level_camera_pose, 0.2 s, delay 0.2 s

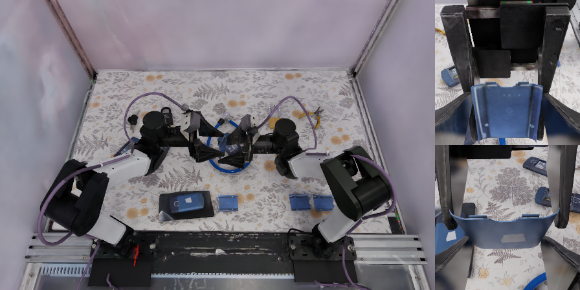R 0 774 431, -100 0 0, 0 1 100, 58. L -4 728 431, 100 0 -1, -1 0 -100, 58. Camera 950, -2 86 50, 100 2 0
R500694358400500500500501600058 L499682358600500499499500400058

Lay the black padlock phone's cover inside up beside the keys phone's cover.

R500694358400500500500501600023 L499682358600500499499500400017
